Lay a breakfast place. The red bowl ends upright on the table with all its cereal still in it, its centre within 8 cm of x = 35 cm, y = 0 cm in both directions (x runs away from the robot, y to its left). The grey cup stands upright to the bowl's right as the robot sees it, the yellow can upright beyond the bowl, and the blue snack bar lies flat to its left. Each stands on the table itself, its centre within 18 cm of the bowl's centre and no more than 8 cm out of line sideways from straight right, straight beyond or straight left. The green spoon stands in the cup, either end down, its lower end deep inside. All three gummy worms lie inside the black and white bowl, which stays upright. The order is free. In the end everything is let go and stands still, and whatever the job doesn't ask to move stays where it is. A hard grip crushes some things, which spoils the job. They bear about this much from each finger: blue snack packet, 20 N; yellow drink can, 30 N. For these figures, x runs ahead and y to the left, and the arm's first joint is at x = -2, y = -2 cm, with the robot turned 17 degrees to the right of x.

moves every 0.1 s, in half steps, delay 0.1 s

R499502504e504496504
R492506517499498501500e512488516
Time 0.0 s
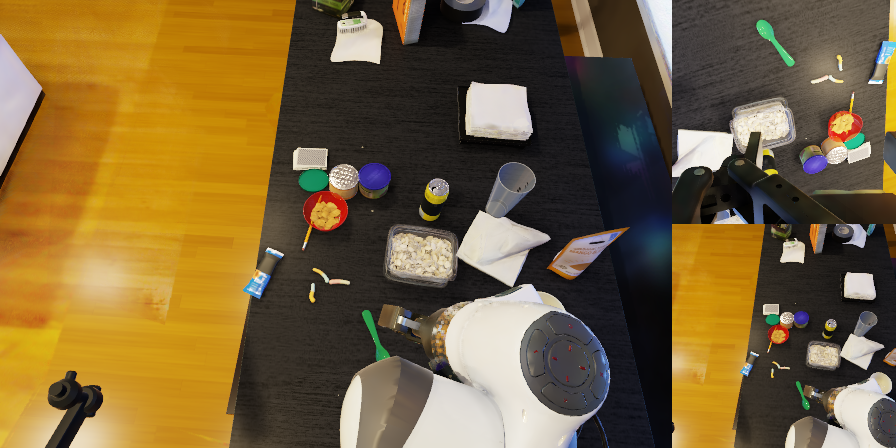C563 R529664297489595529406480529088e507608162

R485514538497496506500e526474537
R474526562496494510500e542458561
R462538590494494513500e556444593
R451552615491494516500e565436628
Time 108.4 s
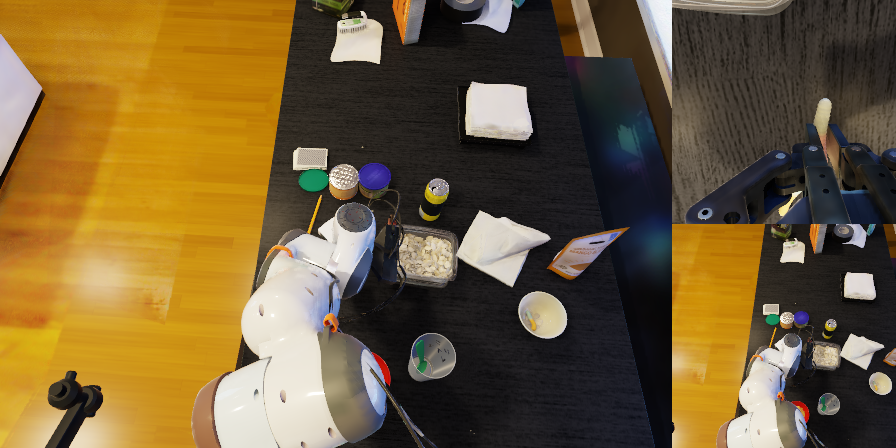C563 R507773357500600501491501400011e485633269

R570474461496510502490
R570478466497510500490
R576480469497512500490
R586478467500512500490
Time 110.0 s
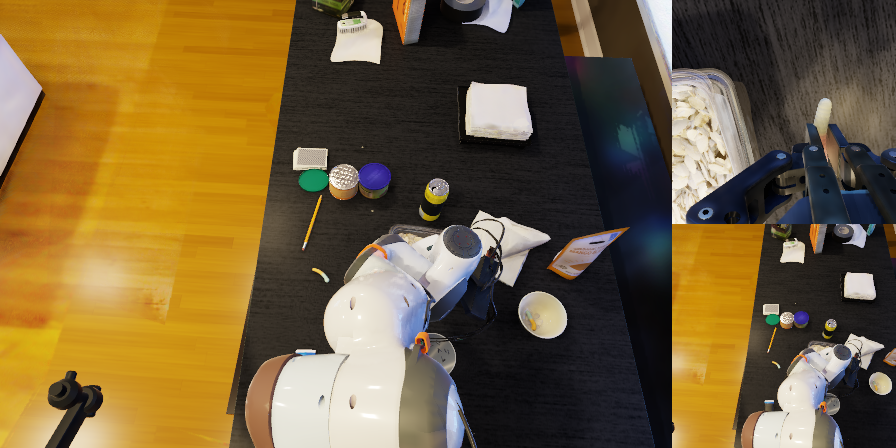C563 R553763338501600499467499406010e502621266

R573480493503510503490
R576480496502512504490
R578478500502512504490
R589478502500514503490
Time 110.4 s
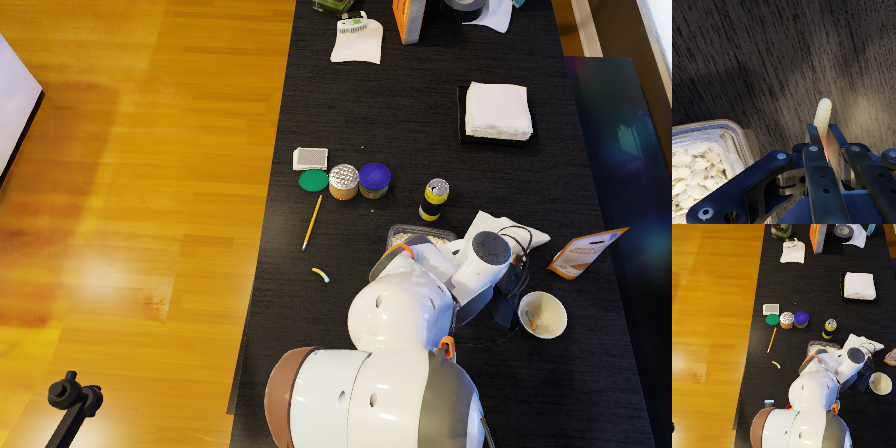C563 R566762334501600499461499408010e507621267

R576480509501510501490
R583482510501510501490
R587484511501512501490
R598484510500512500490
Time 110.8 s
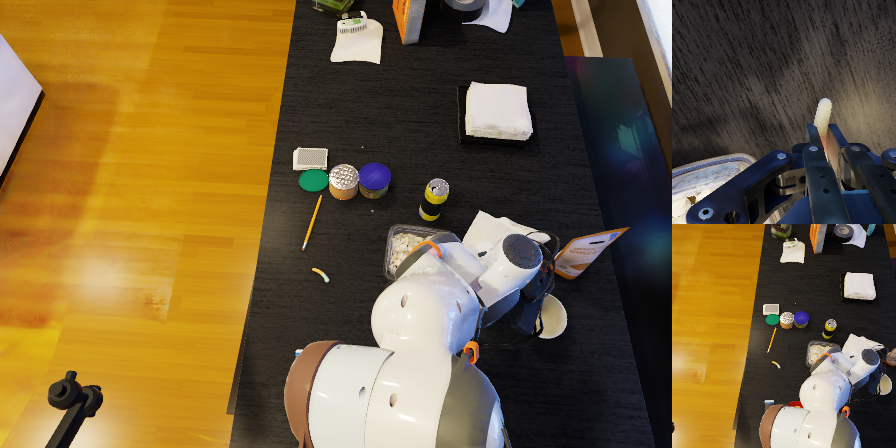C563 R577759333500600500455500411010e512621267

R587488514500510500490
R593492513499510499490
R597496514499512499490
R607498515497512497490
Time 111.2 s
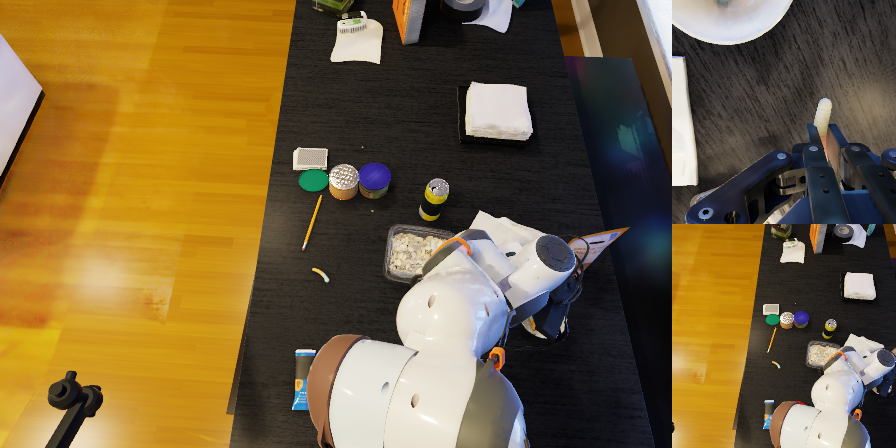C563 R588756332499600501450500414010e517621268

R591502515497510497490
R597504514497510497490
R600508514497510497490
R608510514497512497490
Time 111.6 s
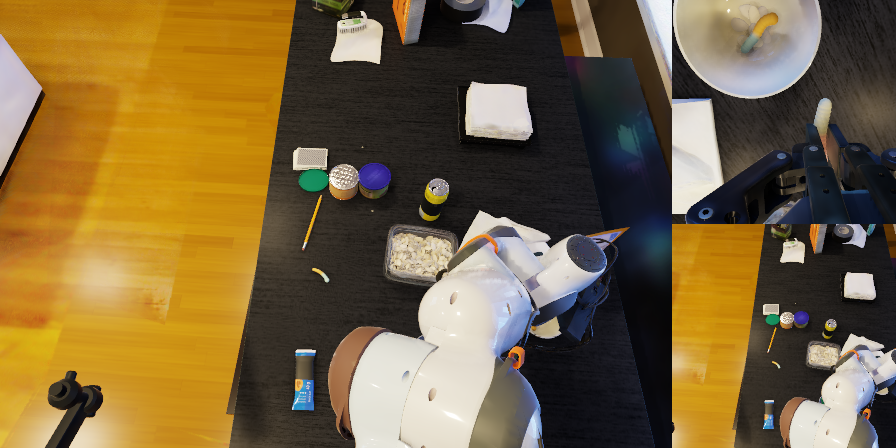C563 R599755331499600501445500416010e522624270

R593512516497510497490
R590530516497512497490
R584546517499512499490
R582558517499512499490
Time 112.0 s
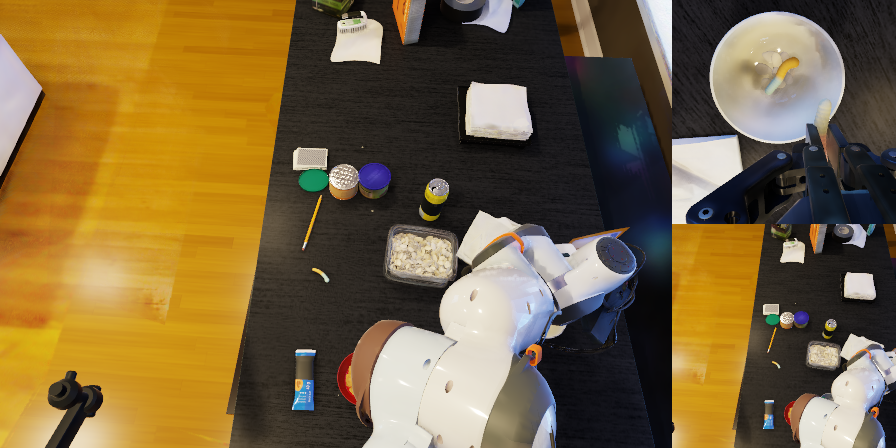C563 R612755330500600501440500420010e528629273

R569556516497510500490
R548560519497506500490
R529558521
R517556523
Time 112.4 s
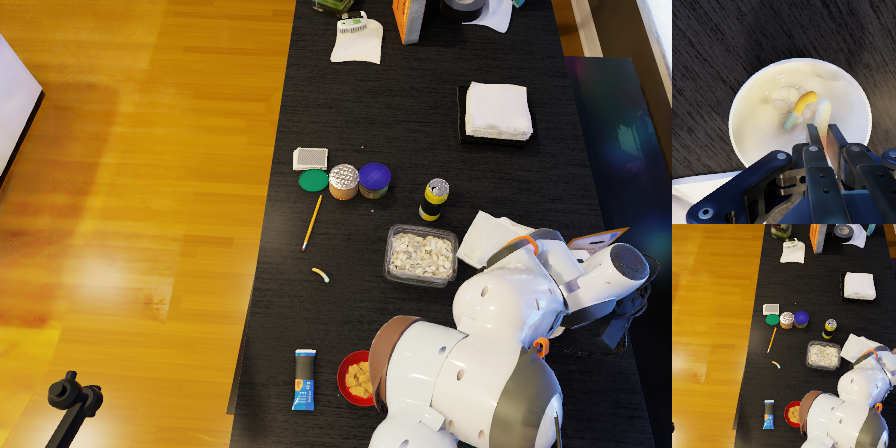C563 R620761329500600500436500423010e533635276

R513550522
R515544522
R518540519
R519536517
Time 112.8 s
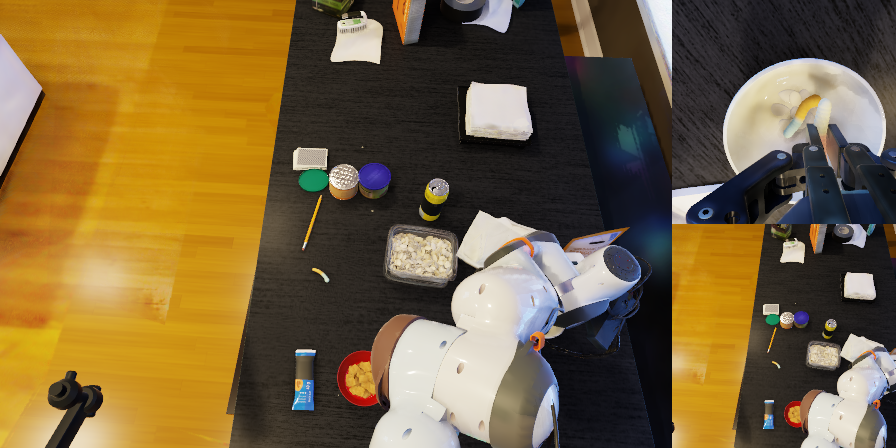C563 R619767330499600499436498423010e534639278

R519536517
R519536517
R521534519
R521528519
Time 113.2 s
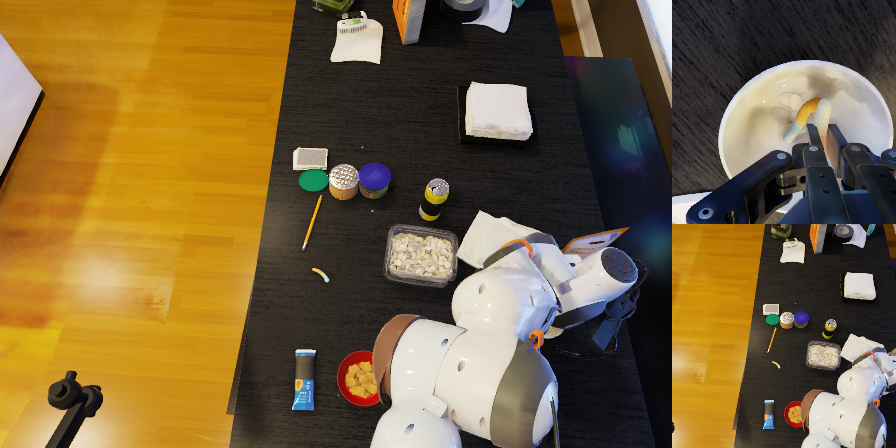C563 R619769330498600499436498423010e535640278

R522524517
R521520519
R519518517
R519518517
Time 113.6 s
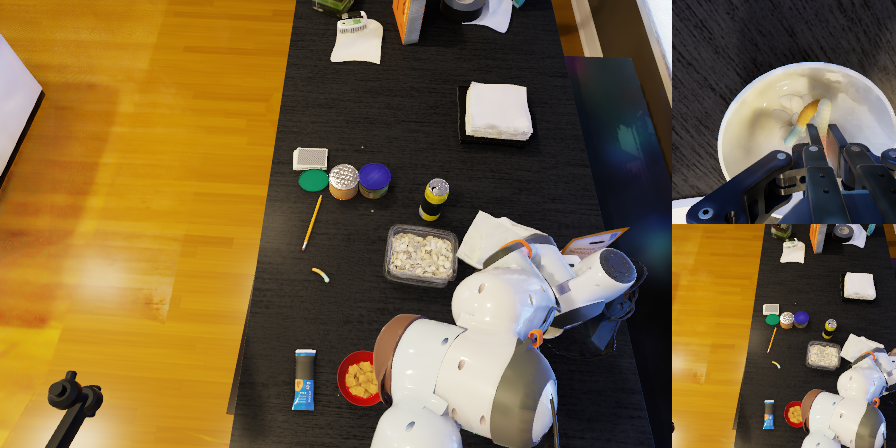C563 R619770330498600499436498423010e535642279

R519518517
R518516513
R513514509
R509508505
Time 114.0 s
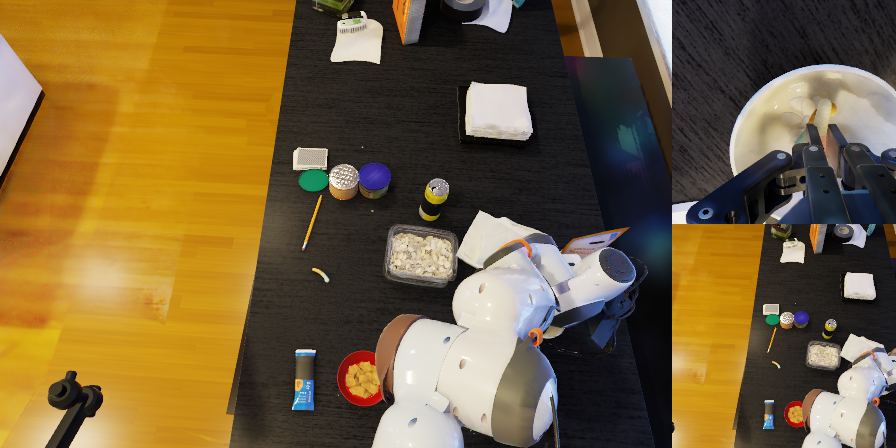C563 R621772332499600499436499423010e536643279

R503502503
hold
R497494500
R496494499
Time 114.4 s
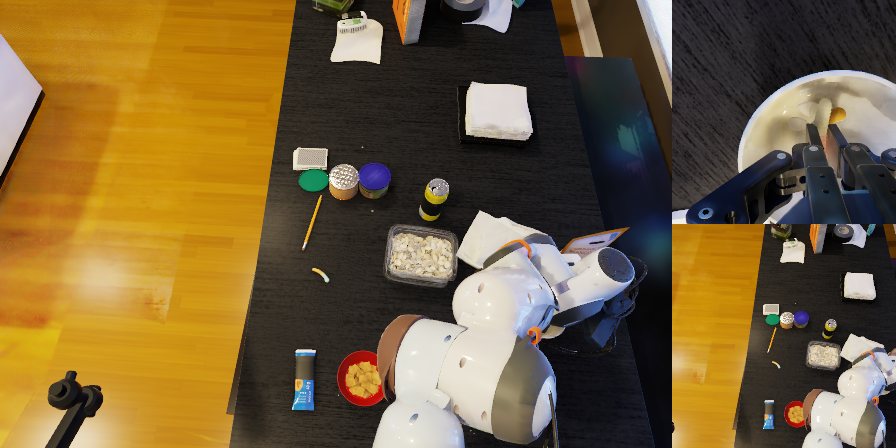C563 R622773332500600499436500423010e537645280

R497496497
R496496496
R496496496
R496496496
R496496496
R496496496
R496496496
R496496496
R497496497
R497496497
R496496499
R497498500
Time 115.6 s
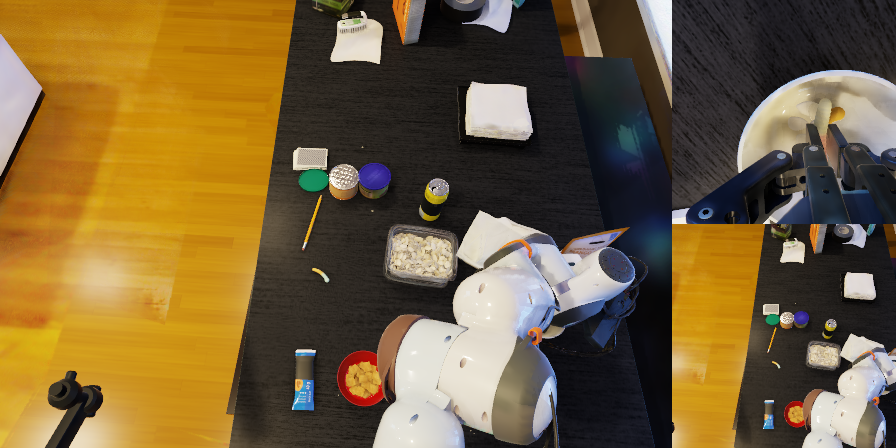C563 R622773332500600500436500423010e537645280

hold
hold
hold
hold
hold
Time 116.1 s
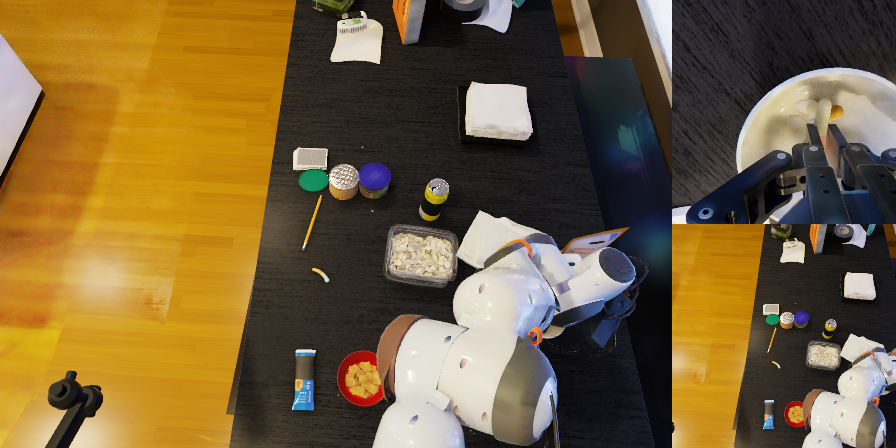C563 R622773332500600500436500423010e537644280

hold
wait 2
R501500499500500500530
R501500499500500500530
R501498499500500500529
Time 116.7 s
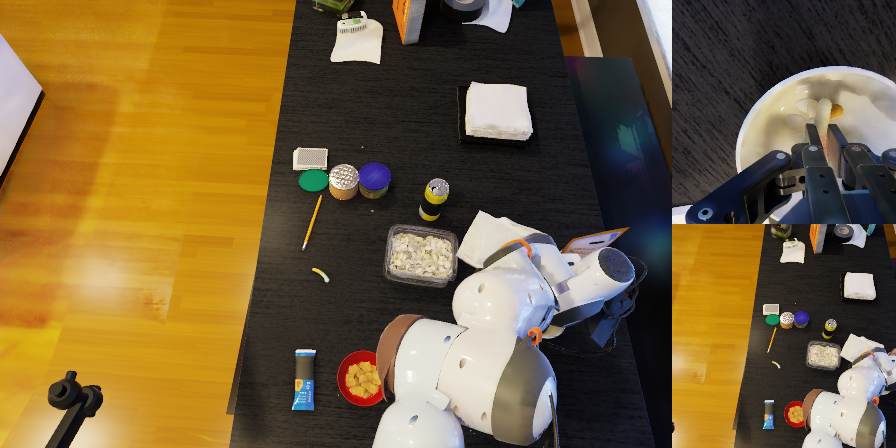C563 R622773332500600500436500423011e537644280

R501498499500500500520
R501460499500500500512
R501420499
R475396528504516501500
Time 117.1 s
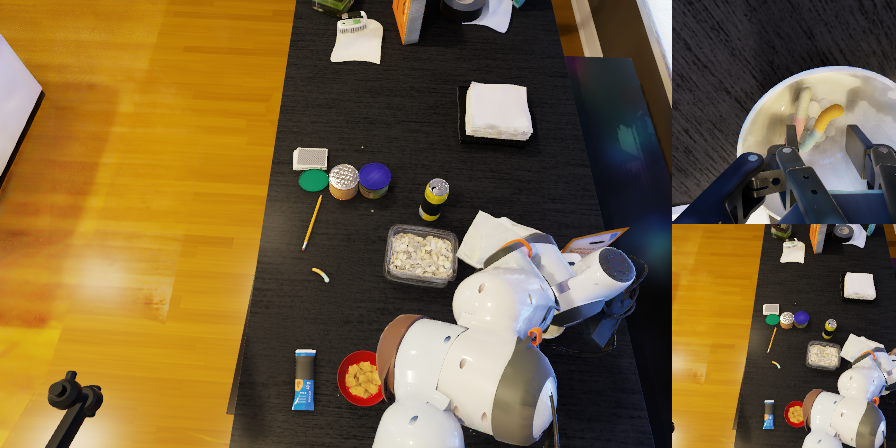C563 R622772333500600500436500423040e537644280

R443384554506532505500
R424406566507538507500
R419432567505540507500
R424456561503538505500
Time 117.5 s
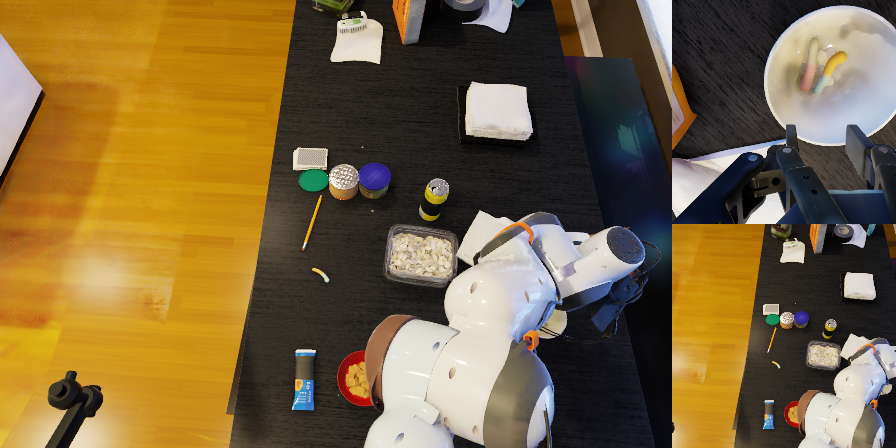C563 R618758340500600506429504430040e532637277

R444476541502532504500
R449480542502532504500
R450478549503534505500
R445474561506536505500
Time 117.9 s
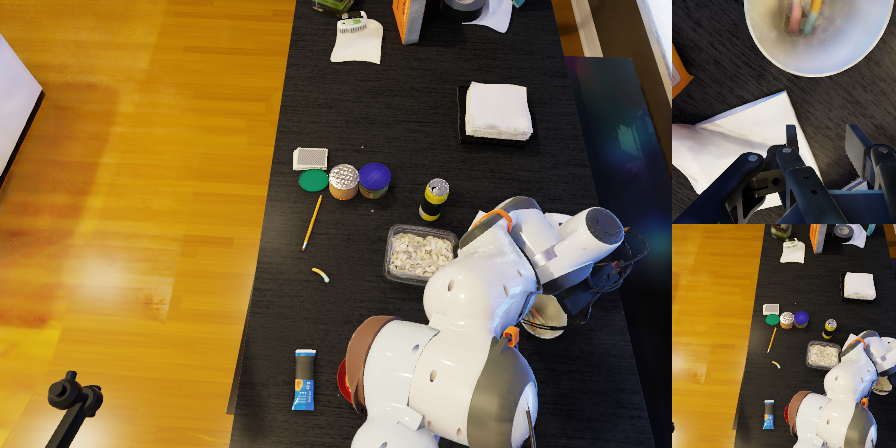C563 R607752350499600509419504442040e526634277

R453474555504530504500
R452474562506530503500
R451474566506534503500
R447474574507536504500
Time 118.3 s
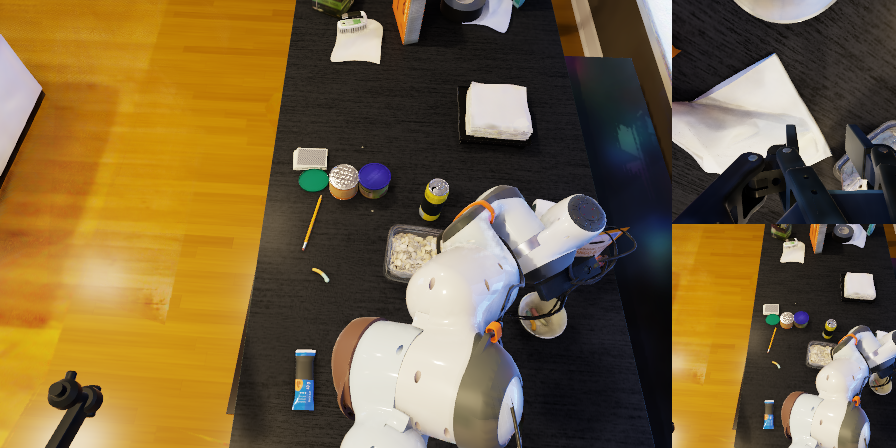C563 R600750357498599512412504452040e522633277

R457478563506530503500
R457478566506530503500
R457480569507534501500
R453478576507536501500
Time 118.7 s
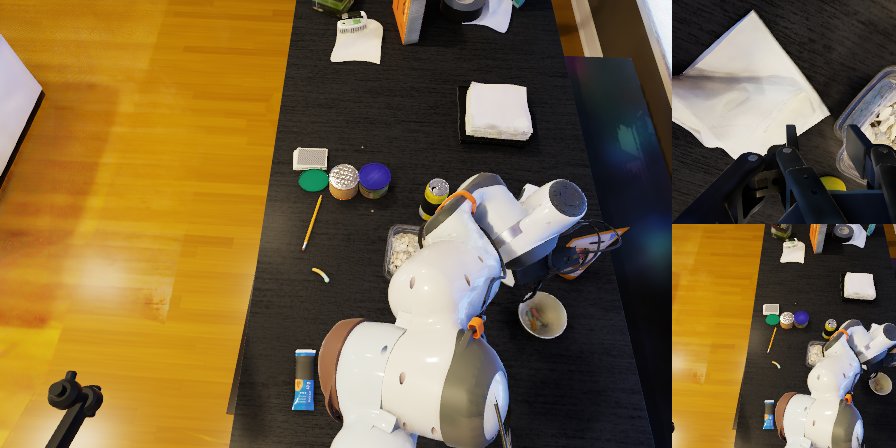C563 R590746367497599517406503467040e518633277

R463484566506530500500
R461486570504530498500
R463488574505532497500
R459488582505536497500
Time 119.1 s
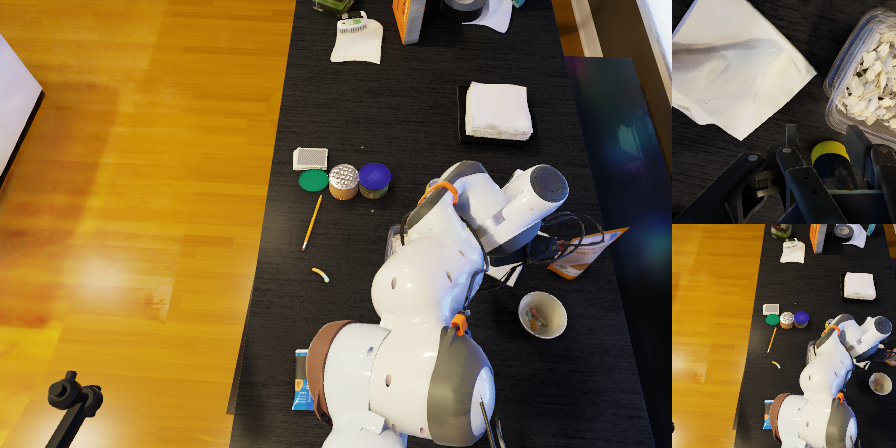C563 R582742376497598521402501480040e514633277

R467494573505530497500
R466494574505532497500
R465494578505532497500
R461492583505534497500
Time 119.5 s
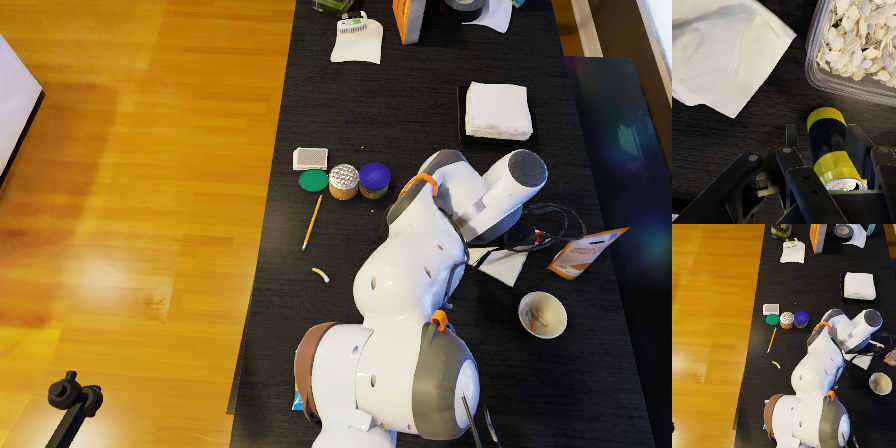C563 R574739385499597524400500494040e511635278

R466496574504530496500
R467500570504528496500
R474502562504524496500
R479504556504522496500
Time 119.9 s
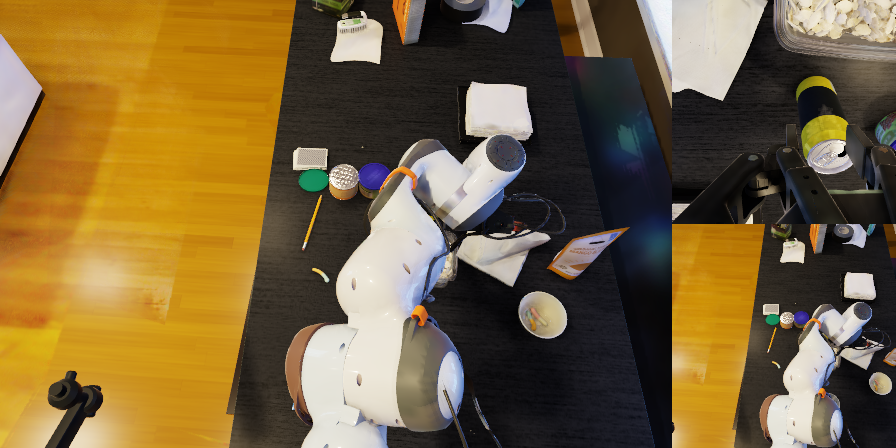C563 R567736394501596527400499507040e508638279

R483504552503520494500
R487506545503518494500
R490508542503514494500
R491508537501512496500
